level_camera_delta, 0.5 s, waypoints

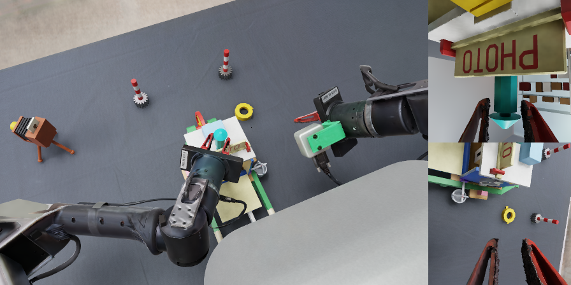R 171 505 259, -50 81 31, -41 -54 73, 17. L 10 541 247, 21 50 84, -97 -2 25, 26. Camera 783, 0 91 41, 100 0 0

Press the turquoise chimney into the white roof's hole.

R500500500500500500501 L502510499500500501474
